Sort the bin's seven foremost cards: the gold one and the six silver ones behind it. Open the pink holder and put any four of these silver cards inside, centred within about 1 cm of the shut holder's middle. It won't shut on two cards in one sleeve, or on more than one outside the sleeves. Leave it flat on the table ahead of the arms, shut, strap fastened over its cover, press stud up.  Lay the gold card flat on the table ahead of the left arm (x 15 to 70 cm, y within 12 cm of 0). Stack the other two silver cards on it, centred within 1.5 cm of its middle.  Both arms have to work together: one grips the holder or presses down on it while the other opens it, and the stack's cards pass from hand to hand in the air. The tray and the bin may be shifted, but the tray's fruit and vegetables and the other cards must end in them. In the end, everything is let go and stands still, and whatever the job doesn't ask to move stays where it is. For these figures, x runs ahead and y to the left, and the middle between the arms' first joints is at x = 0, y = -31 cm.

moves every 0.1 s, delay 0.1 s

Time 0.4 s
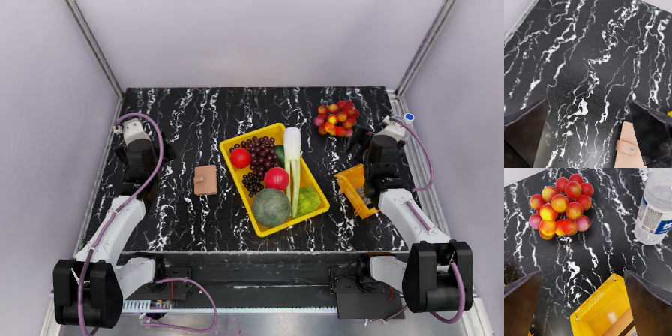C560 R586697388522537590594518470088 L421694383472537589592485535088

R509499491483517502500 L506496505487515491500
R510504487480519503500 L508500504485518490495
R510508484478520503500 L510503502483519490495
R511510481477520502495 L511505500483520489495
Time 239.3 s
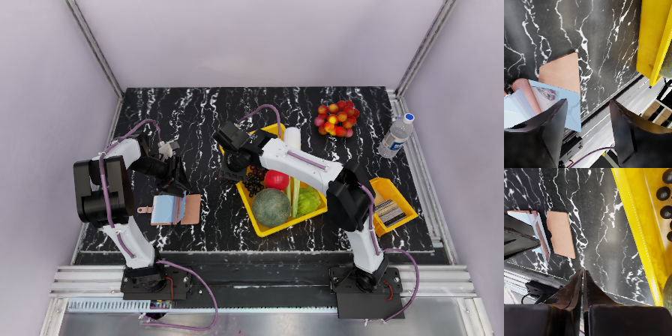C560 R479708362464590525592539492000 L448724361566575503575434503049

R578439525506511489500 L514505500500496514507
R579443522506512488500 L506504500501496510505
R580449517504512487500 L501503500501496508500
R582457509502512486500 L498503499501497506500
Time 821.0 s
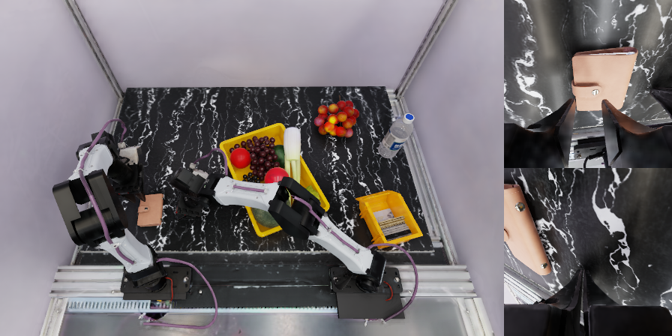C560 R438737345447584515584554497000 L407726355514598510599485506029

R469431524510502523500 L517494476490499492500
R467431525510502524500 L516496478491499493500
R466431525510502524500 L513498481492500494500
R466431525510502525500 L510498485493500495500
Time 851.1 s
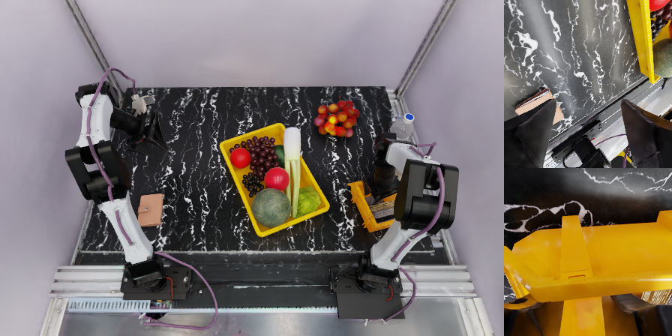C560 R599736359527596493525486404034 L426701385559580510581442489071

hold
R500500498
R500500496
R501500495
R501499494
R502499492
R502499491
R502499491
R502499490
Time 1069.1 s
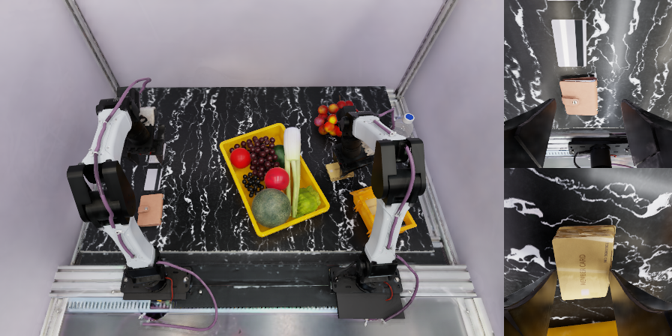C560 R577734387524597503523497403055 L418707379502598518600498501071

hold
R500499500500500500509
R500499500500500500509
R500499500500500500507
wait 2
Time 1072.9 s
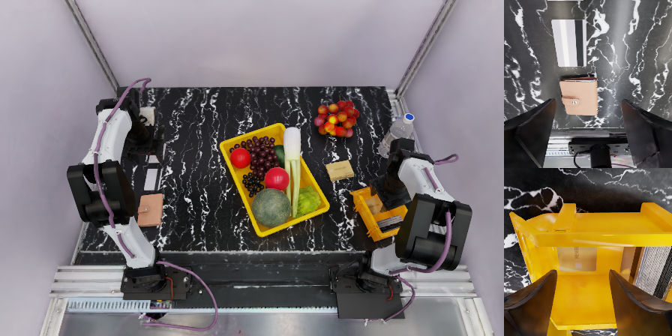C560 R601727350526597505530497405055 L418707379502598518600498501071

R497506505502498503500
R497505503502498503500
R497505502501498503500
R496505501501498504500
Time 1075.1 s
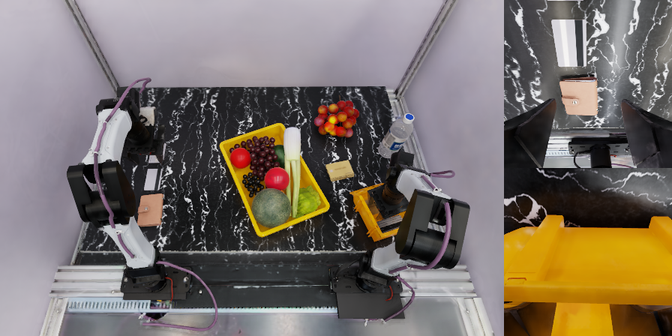C560 R601737348522597508531501405048 L418707379502598518600498501071

R500503504
R500503504
R500503504
R500503504
R500503504
R500503504
R500503504
R500503504
R500503504
R500503504
R500503504
R500503504
R501503504
R500503504
R501503503
R501503503
R501503502501500500495
R501503501501500500495
R501503501501500500494
R502503499
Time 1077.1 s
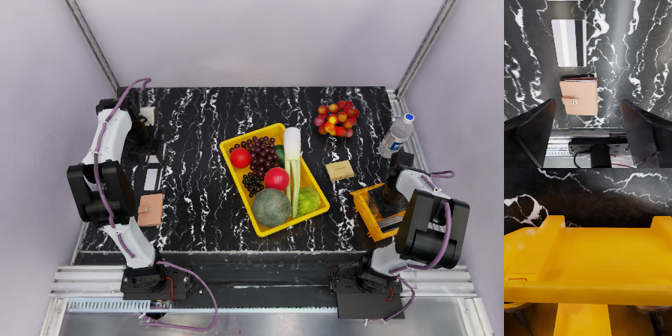C560 R601737348522597508531501405044 L418707379502598518600498501071

R502503499501500500495
R502503498
R502503497501500499495
R502503497
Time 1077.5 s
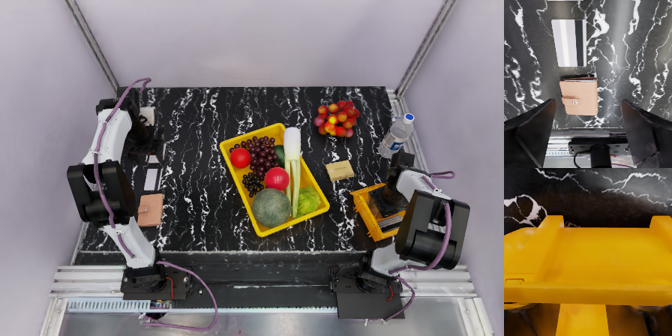C560 R601737348522597509531502405039 L418707379502598518600498501071

R502503497500500499495
R502503497
R502503497
R502503498
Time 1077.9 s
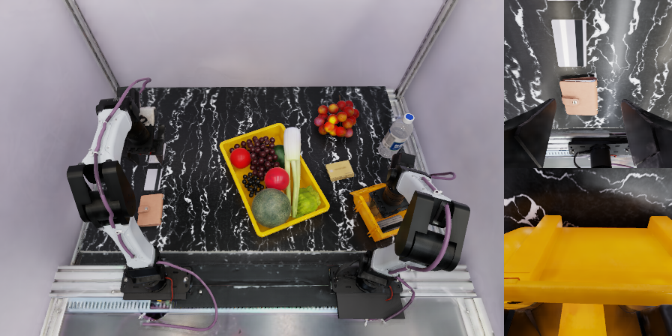C560 R601737348522597509531502405036 L418707379502598518600498501071

R502503498
R502503498
R502503498
R502503498
R502503498
R502503498
R502503498
R502503498
R502503498
R502503498
R502503498
R502503498
R502503498
R502499499
R501495499
R501491501499500499505
R500487503498500499505
R499484505498500499512
R498480508498500499509
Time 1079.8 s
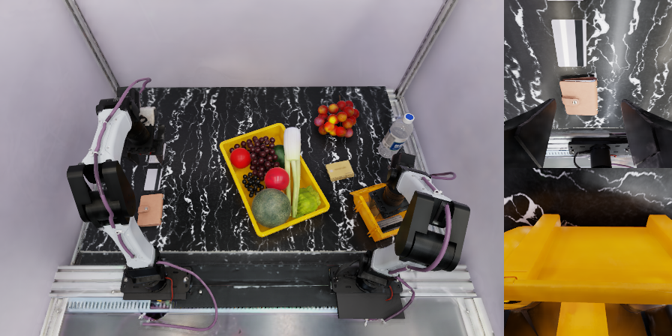C560 R601736347521597508531501405040 L418707379502598518600498501071

R499482508499500498512
R498486507499501498506
R499489505499501498509
R500490505499502498506
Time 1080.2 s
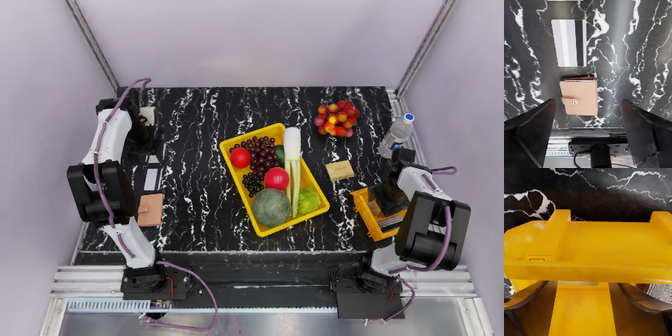C560 R601734349521597508533501405054 L418707379502598518600498501071

R501489507499502498510
R501489508500502498506
R501490507
R501491506
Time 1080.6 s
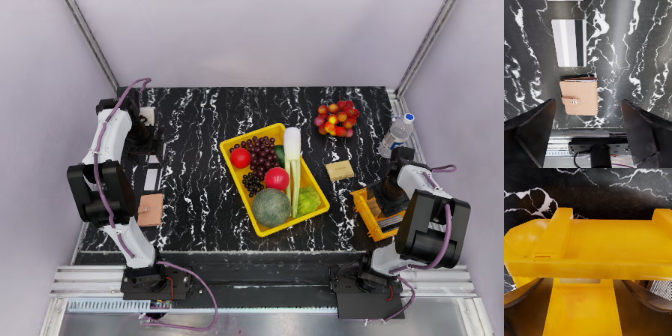C560 R600733350521598507532500405063 L418707379502598518600498501071

R501491505
R501491505
R502491505
R502491505
R502492504
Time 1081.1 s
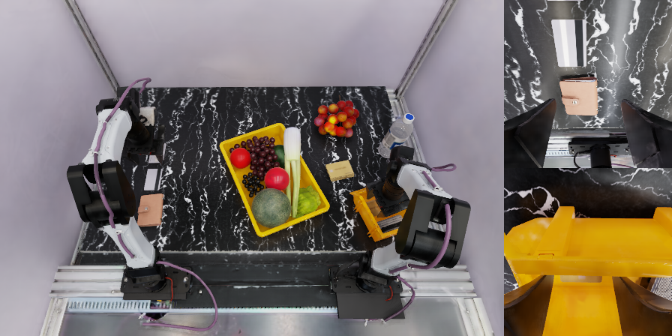C560 R600733350521598508532501405063 L418707379502598518600498501071

R502495501
R501498499
hold
hold
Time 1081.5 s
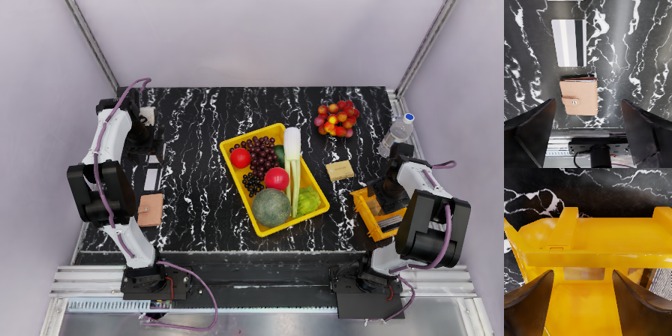C560 R600731351522597507531500405063 L418707379502598518600498501071

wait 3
R500504501
R500508501
R499512501
R499516501
R499516500
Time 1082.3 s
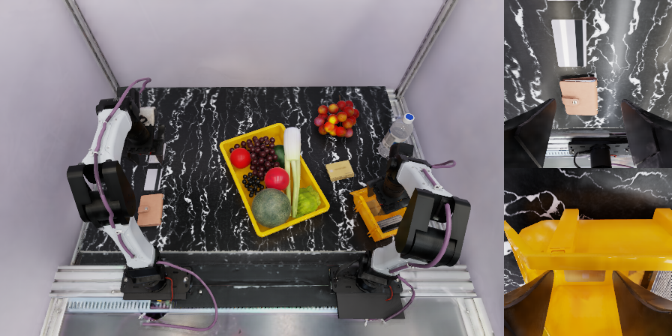C560 R601732352523597507531500405063 L418707379502598518600498501071

R498517497
R498515496
R498514496
R498514496
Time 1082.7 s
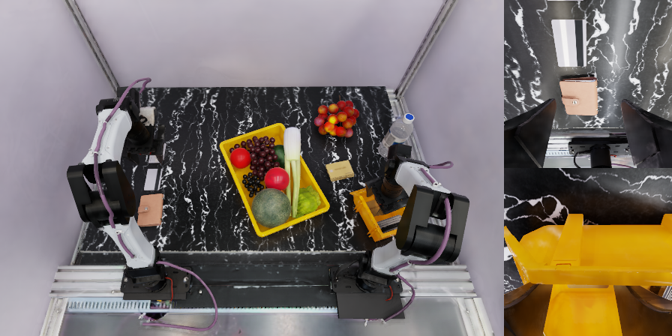C560 R601734352523597508531500405063 L418707379502598518600498501071

R498514495
R498512494
R498510494
R499509494
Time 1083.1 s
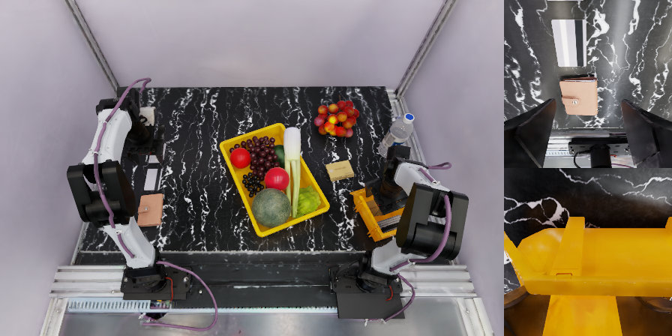C560 R601736353523597508531501405063 L418707379502598518600498501071

R498509494
R498509493
R498508494
R499504497
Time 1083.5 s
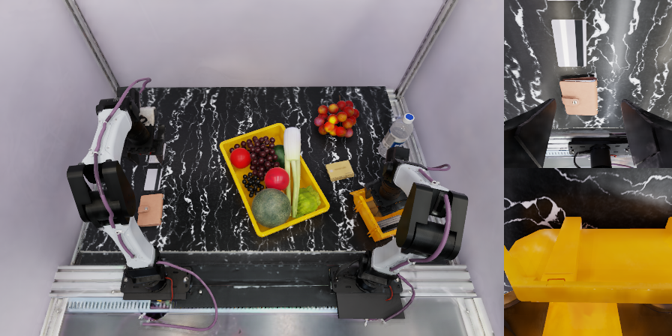C560 R600737352523597508531500405063 L418707379502598518600498501071

R500503498
R500503498
R500503499
R500503498
R500503498
R500503499
R500503498
R500503498
R499503498
R500503498
R499503498
R499503499
R499504498500500500494
R498504498500500500494
R498504498500500500492
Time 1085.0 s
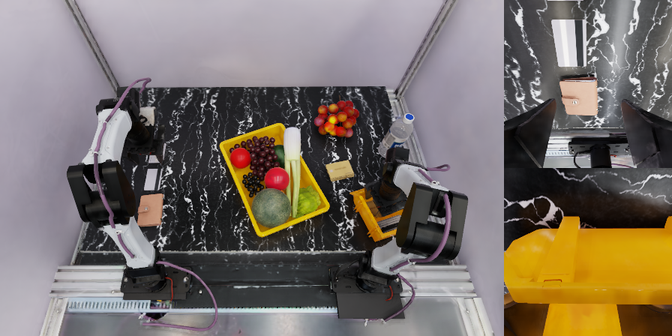C560 R600737352523597507531500405060 L418707379502598518600498501071

R498504499500500501495
R498504499
R498504499
R498504499
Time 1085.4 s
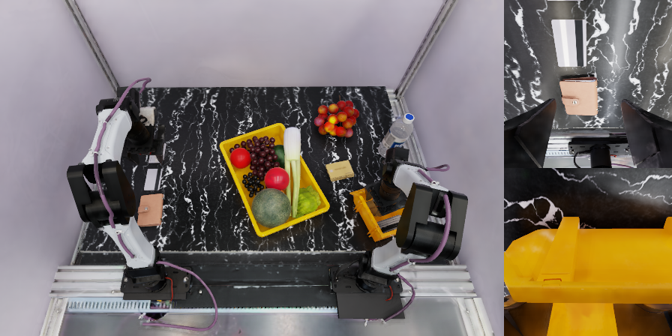C560 R601737352524597507531500405055 L418707379502598518600498501071

R498504499
R498504499
R498503499
R498504499
R498503499
R498503499
R498504499500500501492
R498504499500500501492
R498504499500500501493
R498504499500500501494
R498504499500500501494
R498504499500500501504
R498504499
R498503499
R498504499
R498504499
R498504499
R498504499
R498504499
R498504499
R498504499
R498504499
R498504499
R498504499
R498504499
R498504499
R498501499
R498498499
R498494498
R498490498
R498484498
R499478498
R499473499
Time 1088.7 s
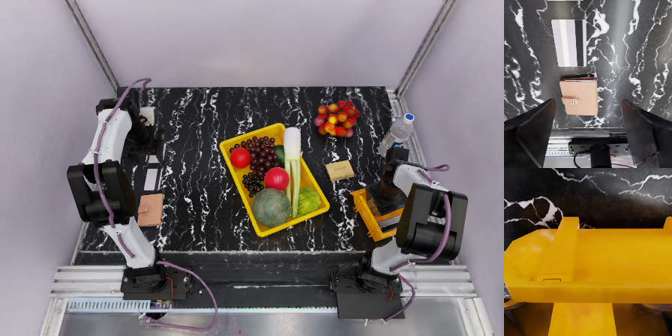C560 R600737351523597507531499405053 L418707379502598518600498501071

R500468502
R501472505
R501478504
R500484503
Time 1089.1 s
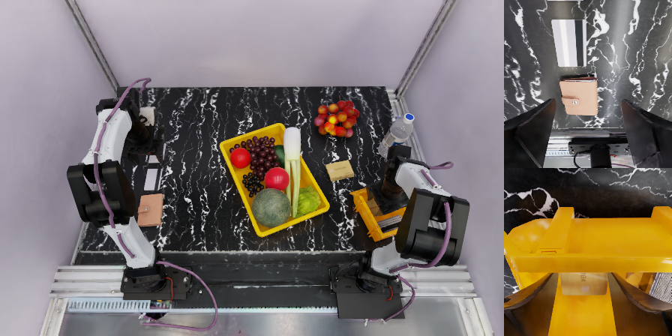C560 R600733350523597505531498405053 L418707379502598518600498501071

R500485504
R501485505
R501485506
R501487506503500500500
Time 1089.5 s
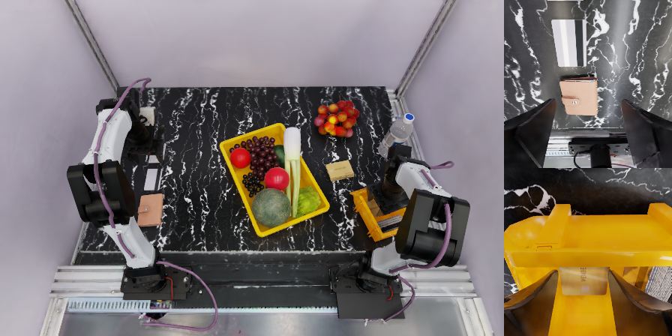C560 R600732349523597505531497405053 L418707379502598518600498501071

R500491504
R499496501
hold
hold
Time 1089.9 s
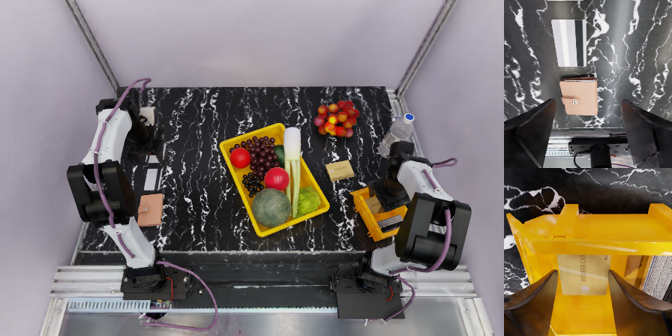C560 R600729351524597507531499405053 L418707379502598518600498501071

hold
hold
hold
hold
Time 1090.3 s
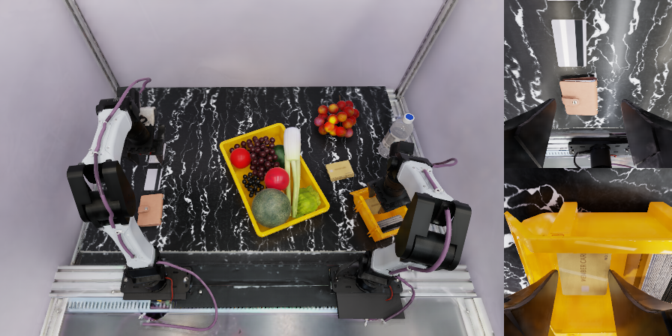C560 R600729351523597507531499405053 L418707379502598518600498501071

R500493501
R500485501
R500477501
R500473499
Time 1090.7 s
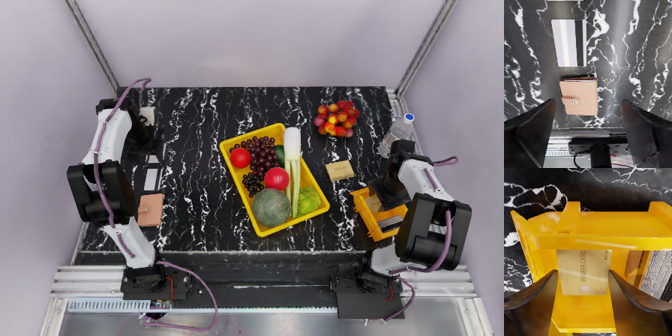C560 R600726352523597507531500405053 L418707379502598518600498501071

R498472497
R497472495
R496470495
R496468495
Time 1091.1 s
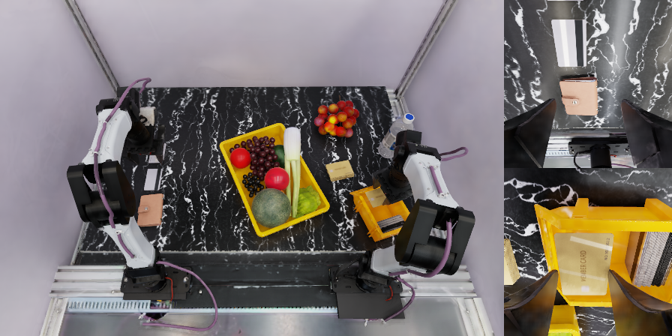C560 R601717353523597509531502405053 L418707379502598518600498501071

R495467495505500503500
R495468494513500506500
R490470494518497508500
R488472497520494509500
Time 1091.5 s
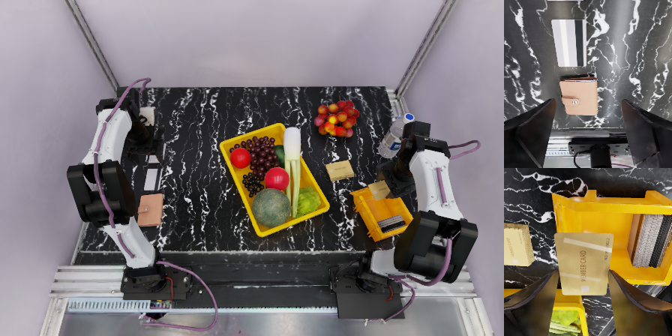C560 R600706354521596518531511405053 L418707379502598518600498501071

R470483505515485508500
R455493512510478507500
R452501515506478506500
R455504515504479505500
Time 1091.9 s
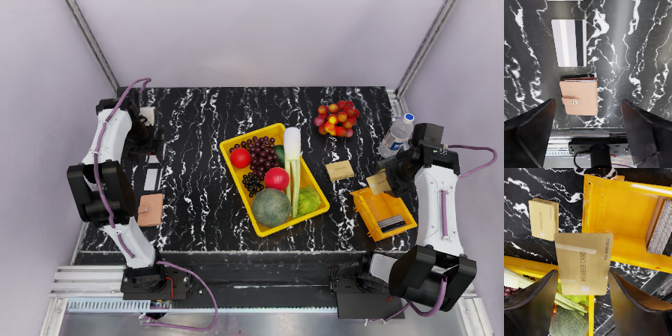C560 R592697355512592536539529413053 L418707379502598518600498501071

R464503514504483503500
R468502515505485503500
R457500520506482503500
R447497524508479505500
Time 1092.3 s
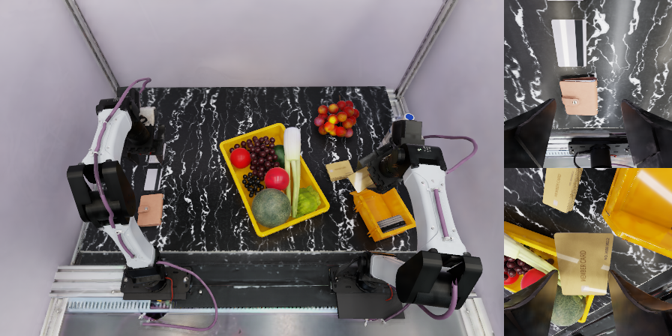C560 R580696358502591541553534422053 L418707379502598518600498501071

R438495529508477506500 L506498497500501497500
R435490532510479508500 L512495495501502494500
R435487535511482509500 L520490492502502489491
R434486535511483509500 L527486488502503485491
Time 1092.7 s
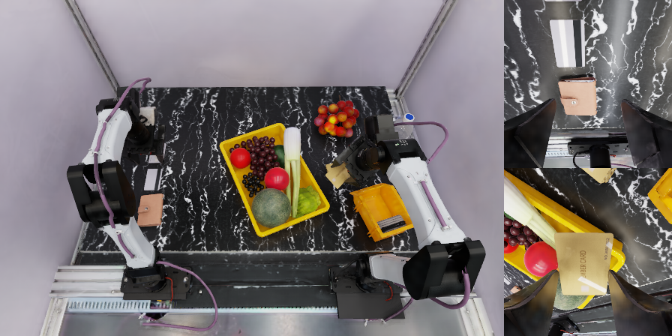C560 R562695363487589543569540439053 L419707379504598518600496501071

R434486534510485510500 L535481484503504481485
R433487534510486511500 L541477481503505478491
R432489531509487511500 L543477479502505476487
R431491528509488512500 L545478479501506476493
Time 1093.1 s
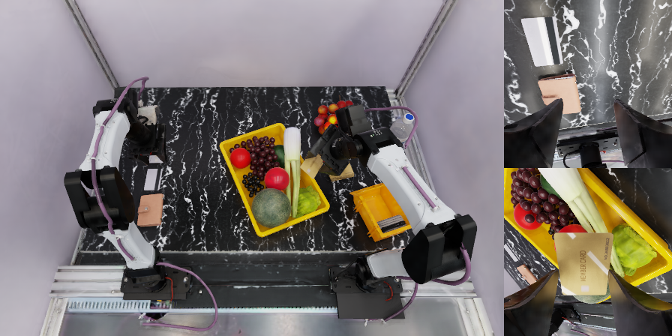C560 R543692369473585545575548454053 L426702377518596522598482497055

R430493525508488512500 L543481480499506477489
R430495523508489512500 L542482481498506477493
R431497520508490513500 L539483482498505479490
R432499518508490513500 L537483482498505480494
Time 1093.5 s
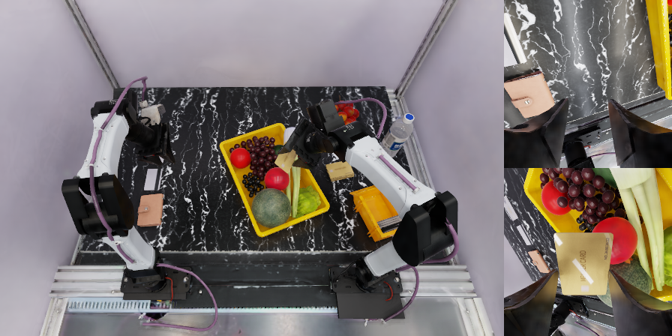C560 R523692374460580544575556466053 L435697373537591521593464493043

R433501514507491513500 L533483482498505482493
R434501513507491513500 L531483483498504483500
R434501511507492513500 L527485485498504485495
R436502508507492513500 L525486486498503486500
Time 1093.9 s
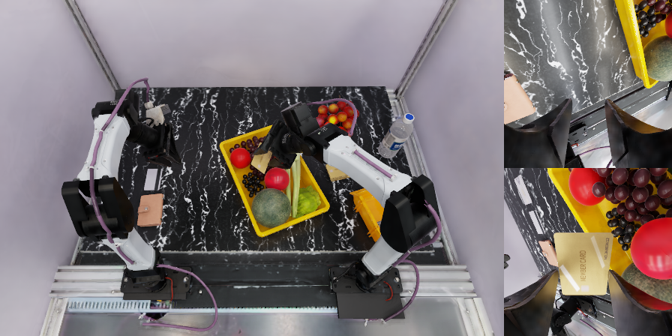C560 R503695375448575541573564476053 L443694370550584519586451490035

R439502508507493513500 L520489488498503489500
R442502507506493513500 L515491489498502492500
R445501507506494513500 L512493491498501494500
R447500507506494513500 L510494491499501495500
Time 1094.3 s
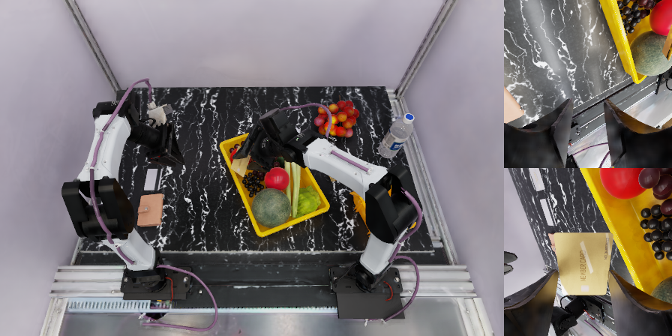C560 R489699374441571539571568482053 L445693370555582518584447489033

R449499506505495512500 L510494492499501495500
R451499505505495512500 L509494492499501495500
R454498505505496511500 L508494494499501496500
R457499504504496511500 L505496496499500497500
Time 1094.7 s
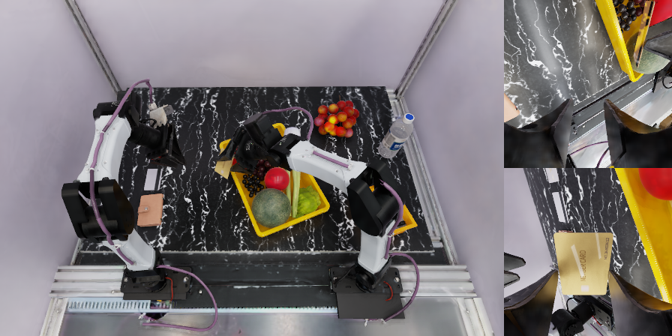C560 R477701374435566537566573486053 L447692368557581517582444489033

R460498504504496510500 L503499497
R463498504504496510500
R467498503504497509500
R469498503504497508500
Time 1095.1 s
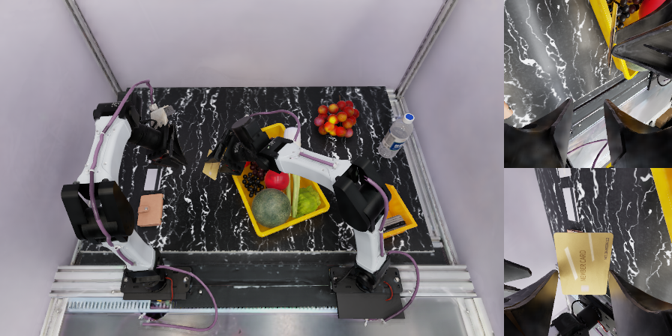C560 R468703374430562535563577489053 L448691367559579516581442489033

R471498503503497508500
R473498503503497508500
R480498503503498507500
R485497502503498506500
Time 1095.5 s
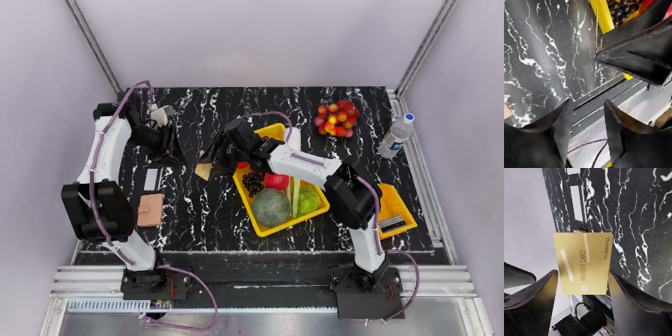C560 R462704374428560534561579490053 L448691367559579516581442490033

R488496502503499505500
R489496503503499505500
R489496502503499504500
R490496502503499504500
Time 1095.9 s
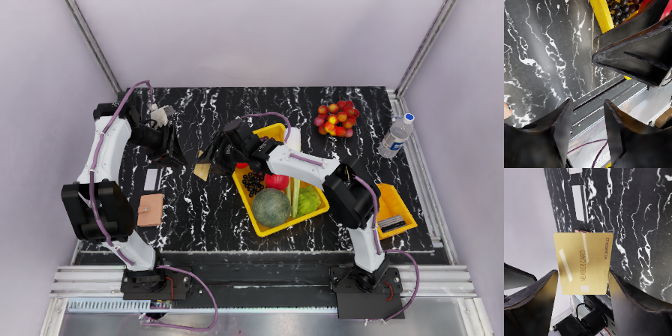C560 R461704374427559534560580490053 L448691367559579516581442490033

R491497502502499504500
R493498502502499503500
R497498502
R499498501
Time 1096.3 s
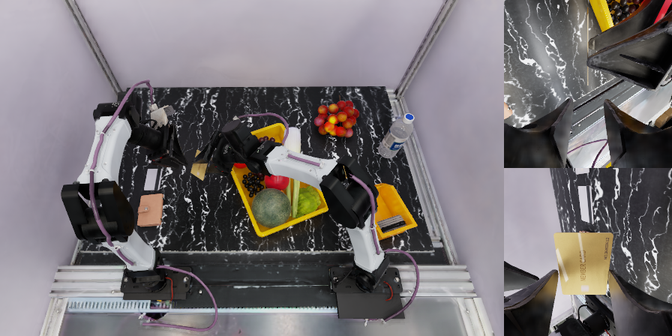C560 R459704374425556535558581492053 L448691367559579516581442490033

R500498500
hold
hold
hold
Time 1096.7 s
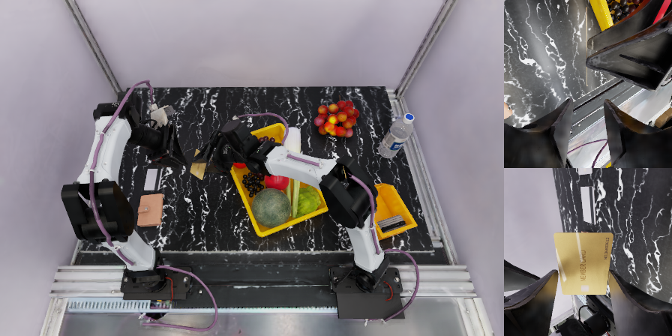C560 R458703374425555535557582493053 L448691367559579516581442490033

L503505501
L507511502
L511516502501500500493
L513519503501500500493
L511516505502500501494
L508512507
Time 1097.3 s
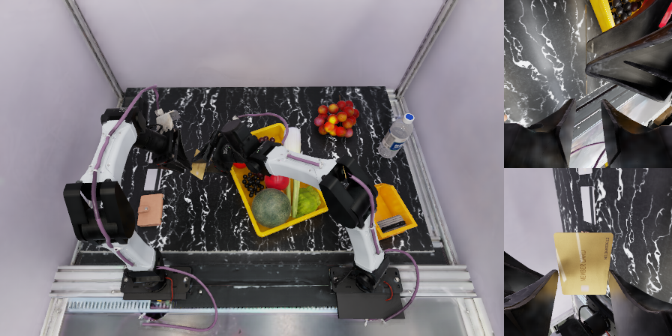C560 R458703374424555535557582493053 L451696366559579514581442490027

L506509508503499501500
L504508507
L502506505
L500504504
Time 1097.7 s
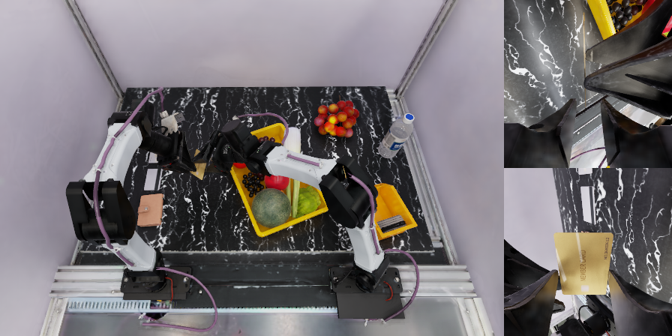C560 R458703374424555535557582493053 L454698367560579515580441489027

L499502504
L499502503
L499502502
L499502502
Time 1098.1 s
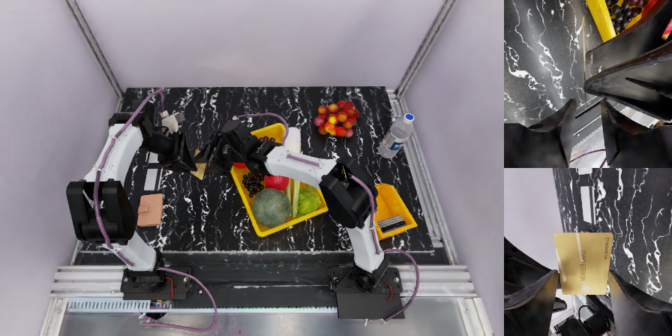C560 R458703374425556535557582493053 L454699368559579516580442489027

L499502501
hold
hold
hold
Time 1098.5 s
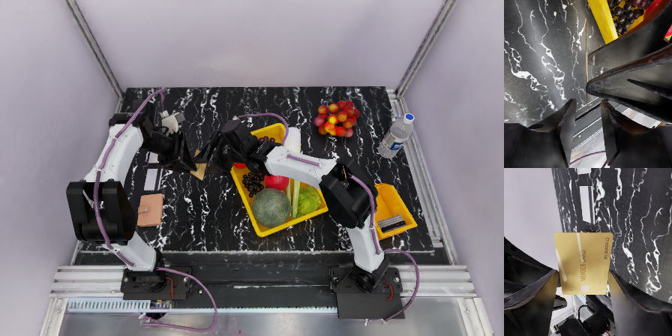C560 R459703374425556535557582492053 L454699368559579516581442489027

hold
hold
L500500500500500500493
L500501500500500500493
L500501500500500500489
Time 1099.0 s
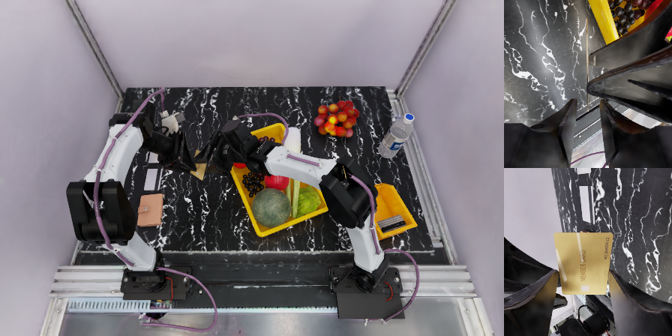C560 R459703374425556535557582493053 L454699368558580517581443489023

L501502500500500500494
L501501500500500500492
hold
hold
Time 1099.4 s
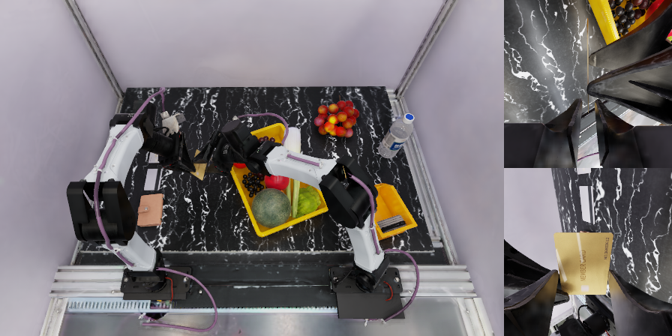C560 R459703374425556535557582493053 L454700368558580516581443489013

hold
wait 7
L499500500500500500495
L500500500500500500495
hold
